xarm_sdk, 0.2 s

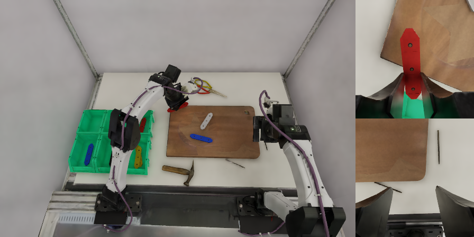R 250 -307 175, 55 -1 -83, -1 -100 0, 70. L 442 63 114, 23 -40 -89, -91 -41 -5, 24. Camera -153 13 975, 52 4 -85, 3 -100 -3
right.set_servo_cartesian([249.8, -306.5, 175.4, 179.8, -33.6, -0.6])
right.set_gripper_position(674)
left.set_servo_cartesian([442.0, 62.7, 114.4, -176.6, -27.0, -67.5])
left.set_gripper_position(235)

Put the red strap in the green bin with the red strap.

right.set_gripper_position(680)
left.set_servo_cartesian([427.0, 102.0, 149.7, -178.0, -26.9, -50.8])
left.set_gripper_position(0)
